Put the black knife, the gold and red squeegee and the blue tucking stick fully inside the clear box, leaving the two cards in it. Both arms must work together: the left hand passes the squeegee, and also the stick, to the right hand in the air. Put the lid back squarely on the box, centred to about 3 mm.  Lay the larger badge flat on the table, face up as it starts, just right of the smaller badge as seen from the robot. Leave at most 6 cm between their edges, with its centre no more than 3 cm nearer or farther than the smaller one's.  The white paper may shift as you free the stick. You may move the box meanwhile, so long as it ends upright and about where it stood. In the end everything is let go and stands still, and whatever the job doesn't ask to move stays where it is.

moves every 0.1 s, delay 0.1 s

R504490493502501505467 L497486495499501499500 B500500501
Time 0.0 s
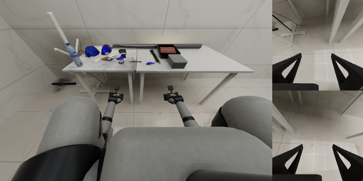C546 R588657380516567573597477499089e574603263 L448658383491567574598520495089e454604265

R509481485504503509467 L493470492497502499500
R516473475505505514480 L488454489496503498500
R516474467504505517500 L486447486495504498500
R515471466505505518500 L487444484496505498500
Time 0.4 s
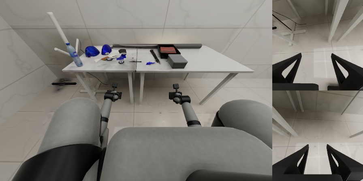C546 R592646375510563577599492493054e575605256 L446645379494571570598516492089e449603263

R513469468505504518500 L487445483495505498500
R513469469505504518500 L487445484495504498500
R512468470506505518500 L488443485495504498500
R512467470506505519500 L489441486495505498500
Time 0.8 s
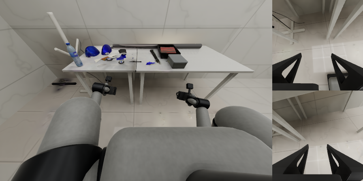C546 R599633364502558582598514487055e573608245 L441626372500576565598512486089e440599262

R511467470506505519500 L488441486495505498500
R512466471506505519500 L488441485496504498500
R511465472507504519500 L488441485496504498500
R512463473507505519500 L484440482494504499500e454439503
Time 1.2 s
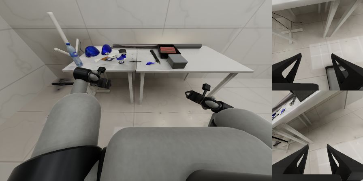C546 R607616349495548587588543481055e566610243 L437602365510580559598504478089e426585266

R511461475508505519500 L480436481494504500500e456431500
R508458478509504518500e489497523 L482441485496503501500e466437497
R507458477509504518500e492494529 L485454489497502501500
R507464479507504516500 L492478495
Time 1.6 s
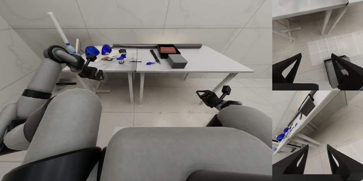C546 R612601337491537592573566481055e560609249 L431579359514584553596500474089e411563266

R507470482506504515500 L498494498e491479493
R506477483504503512500 Le491475488
R509475481504504512500 L499500498
R508472481508504511500 L500498498
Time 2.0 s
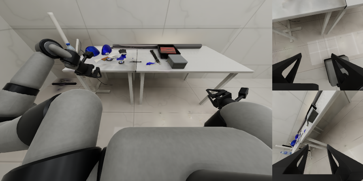C546 R615590329490526596558580484055e560607254 L430577358515584552596499474089e408555264

R504479488502502509500 L501494499
R502482490499501509500 L502495500e494461487
R504477485505502509500 Le493460486
R503481487501502509500 L499504496
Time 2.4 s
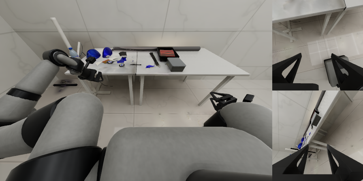C546 R616591327490518598548587488055e557607255 L428584359514584553597500475089e406556261

R504480486503502509500 L502504499
R501482491500501508500 L503505500
R503483489499502509500 L501503500
R505477483501503512500e542480373 L500503499
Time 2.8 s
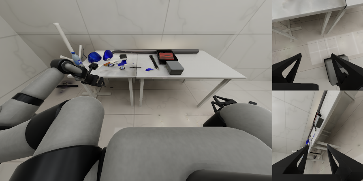C545 R622595318492514599538592490055e560609246 L433595356515584552597499474089e410558256

R507471479506504512500e529486387 L500504499e499490496
R498489481497500512500e522476412 L500508500
R498497484496500509500 L500507500
R502488493499500506500
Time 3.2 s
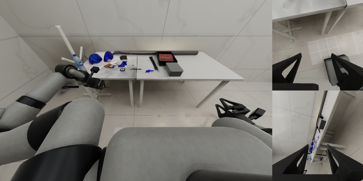C546 R621592315494508599525597493055e563606224 L430600358514585552597499474089e408557257

R503481490503501506500 L499497501
R503483492502501506500 Le504485496
R503482489501501508500 L500504499e506488496
R505482487503503507500e492469496 L503506498
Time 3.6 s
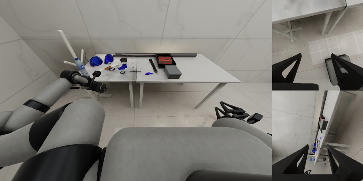C547 R623600312495505600518598496055e562610223 L430612358513584552597501474089e409563255

R503486490501501507500 L501504499
R503487491500501507500
R501489494501501505500e500478491 L501503500
R501488494501501504500e500477488 L502504499e506495498
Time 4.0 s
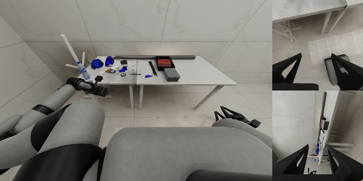C545 R625601311497503600510599497055e561606224 L430617359514585552597500475089e411564256

R502492493501501505500 L501507500e507496498
R504489493501501504500 L502508498
R503490494501501503500
R502492495501501503500
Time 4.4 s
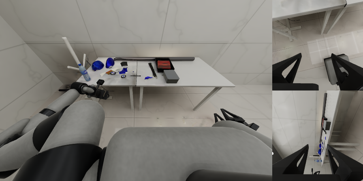C546 R624606310497501600506600499055e560607222 L429626358514585551597499475089e412569256

R502494495501501504500e501481491 L500504501
R502491495501501504500e502479490 L501503499
R502494495 L501498501
R502497497
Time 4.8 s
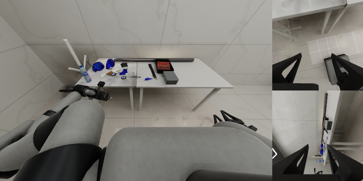C546 R623608308498499600502600501055e557607221 L428631360514585551597500474089e410570257

L500505500
L500505499
R501502499 L500503500
R501502499
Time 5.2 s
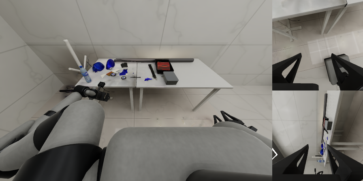C546 R625609307499499600501600501055e559607220 L430633358514585551597500474089e413571256

hold
hold
hold
hold
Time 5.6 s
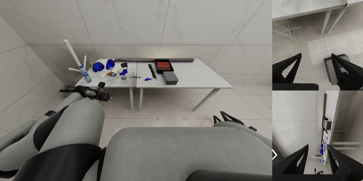C546 R625610306499500600501600500055e559607220 L430633358514585551597500474089e413571256

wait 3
B505501500
B510501500
B515502500
B518503500
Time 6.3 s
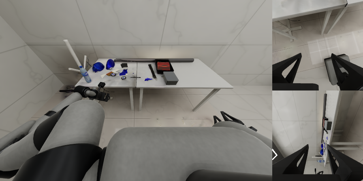C546 R626610307498500600500600500055e560608221 L430634359514585551597500475089e413572256

B519503500
B519503500
B519503500
B519503500
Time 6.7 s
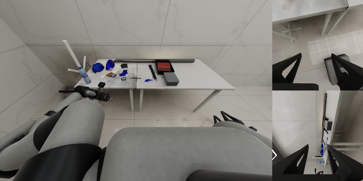C546 R625609304499500600500600500055e559607218 L430633356514585551597500474089e413571254

B519504500
B518504500
B518504500
B518504500
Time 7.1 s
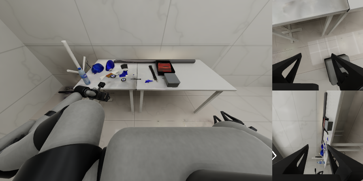C545 R625608305500500600500600500055e558606220 L431631360515585551596500473089e412569258

B519503500
B519503500
B519503500
B519504500
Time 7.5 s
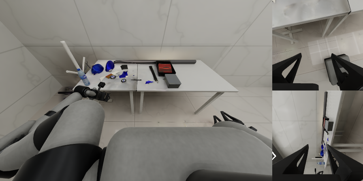C546 R626614305499500600500600500055e559612219 L430638357514585551597500474089e413576255

B519504500
B519504500
B519504500
B519503500
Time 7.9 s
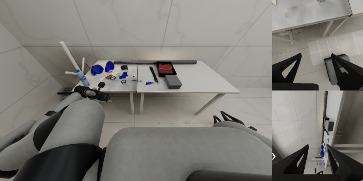C546 R624606308499500600500600500055e557604222 L429630361514585551597500474089e411568258

B519503500
B519503500
B519504500
B519504500
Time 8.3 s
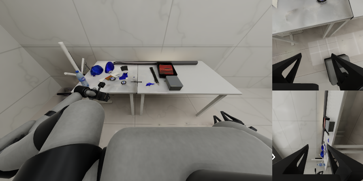C546 R629611311499500600500600500055e563609225 L433635363514585551597500474089e416573260

B519504500
B519504500
B519503500
B518503500
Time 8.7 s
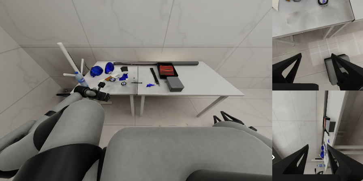C546 R628608308498500600500600500055e562606221 L432632359513585551597500475089e416570256

B518503500
B518504500
B519504500
B519504500
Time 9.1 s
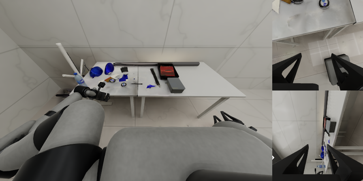C546 R625609308499500600500600500055e559607222 L430633360514585551597500474089e413571257

B519504500
B519503500
B519503500
B519503500
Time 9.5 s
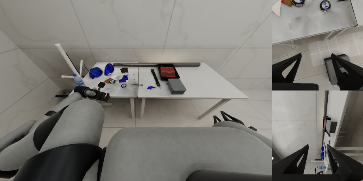C546 R626611306499500600500600500055e560609220 L431635358514585551597500474089e414573256

B519504500
B519504500
B519504500
B519503500
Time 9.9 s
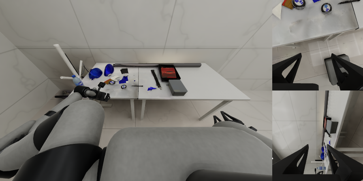C546 R625606305498500600500600500055e559604219 L430630356514585551597500475089e413568254

B519503500
B519503500
B519504500
B519504500
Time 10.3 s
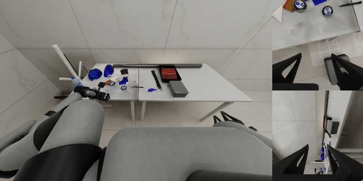C546 R629610309499500600500600500055e563608223 L434634361514585551597500474089e417572258

B518504500
B518504500
B518503500
B519503500
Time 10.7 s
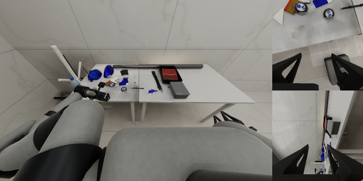C546 R627610305499500600500600500055e560608219 L432634358514585551597500474089e415572255

B519503500
B519504500
B519504500
B519504500
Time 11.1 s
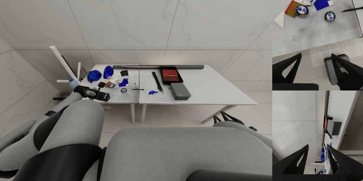C545 R625612309498500600500600500055e560610222 L430636359513585551597500475089e414574256

B519504500
B519503500
B519503500
B519503500
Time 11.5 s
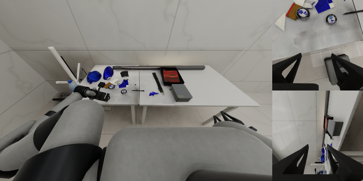C546 R628609305500500600500600500055e561606219 L433632359514585551596500474089e415570256

B519504500
B519504500
B519504500
B519504500
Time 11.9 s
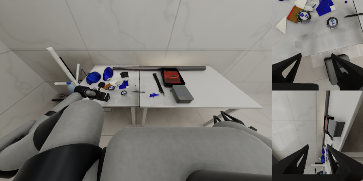C546 R628612307499500600500600500055e561610221 L433636360514585551597500474089e416574257

B519503500
B518503500
B518503500
B518504500
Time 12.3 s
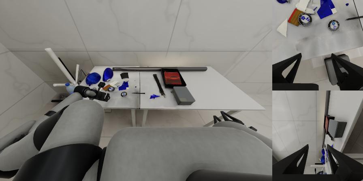C546 R627609306498500600500600500055e561607220 L432633358514585551597500475089e415571255

B519504500
B519504500
B519503500
B519503500
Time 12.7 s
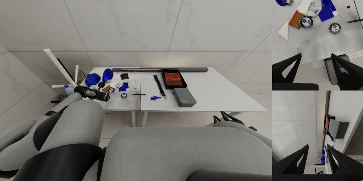C546 R630614309498500600500600500055e565611222 L434637359513585551597500475089e418575256

B519503500
B519504500
B519504500
B519504500
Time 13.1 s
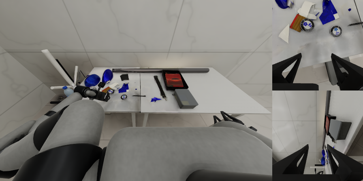C546 R624611306499500600500600500055e557609221 L429635359514585551597500474089e412573256

B519504500
B519503500
B519503500
B519503500
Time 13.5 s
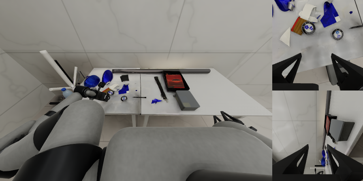C546 R626615305499500600500600500055e559613219 L430639357514585551597500474089e413577254

B519504500
B519504500
B518504500
B518504500
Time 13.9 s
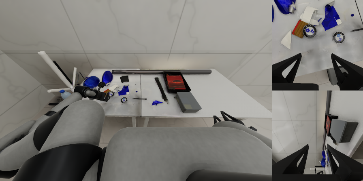C546 R625610306498500600500600500055e559608219 L429634357514585551597500475089e413572254

B518503500
B519503500
B519503500
B519504500
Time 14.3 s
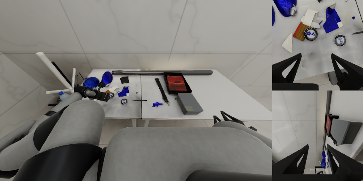C546 R629607305499500600500600500055e563605219 L434631358514585551597500474089e417569255

B519504500
B519504500
B519503500
B519503500
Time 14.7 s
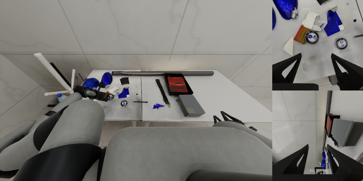C546 R625610307499500600500600500055e559608221 L430634359514585551597500474089e413572256

B519503500
B519504500
B519504500
B514503500
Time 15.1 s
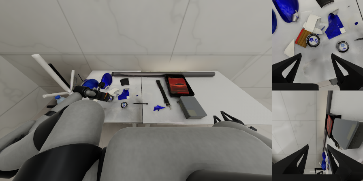C546 R627610306499500600500600500055e561608220 L432634359514585551597500474089e415572256

B509502500
hold
hold
hold
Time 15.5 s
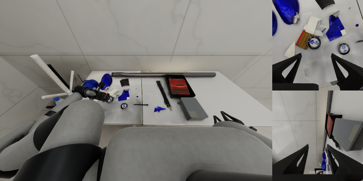C546 R627613309498500600500600500055e561611223 L431637360514585551597500475089e415575257

hold
R499512501 L500503503500504501500
R498524502499500500500 L500508506499509502500
R499533502498501501500 L499509508499512503500
R498534504498501501500 L496506510500513504500
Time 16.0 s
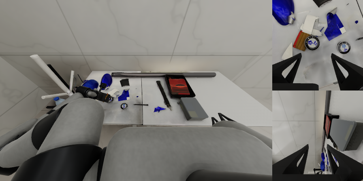C546 R627619309499501600501600499055e560611224 L433640361517585549594500466089e415573259

R498530503e497502510 L497504510500511503500
R498529503498500500500e499501507 L497507509500511503500
R498531505 L499508510500513503500
R499530504498501500500 L501508509499511503500
